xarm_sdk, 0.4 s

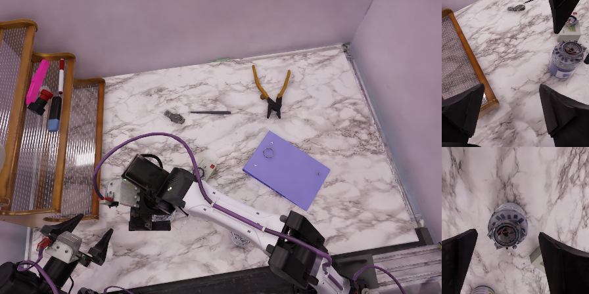R 244 149 105, 0 53 -85, 100 0 0, 85. L 199 296 142, 88 -43 -20, -46 -88 -14, 78. Camera 74 -24 891, 39 -1 -92, -6 -100 -1
right.set_servo_cartesian([243.9, 149.3, 104.9, 179.9, -31.9, 90.2])
right.set_gripper_position(847)
left.set_servo_cartesian([198.8, 295.7, 142.5, -144.4, -75.8, -62.3])
left.set_gripper_position(772)

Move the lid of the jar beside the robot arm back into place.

right.set_servo_cartesian([242.6, 150.1, 76.3, 180.7, -30.5, 89.7])
right.set_gripper_position(849)
left.set_servo_cartesian([198.8, 295.6, 142.7, -144.2, -75.9, -62.7])
left.set_gripper_position(778)
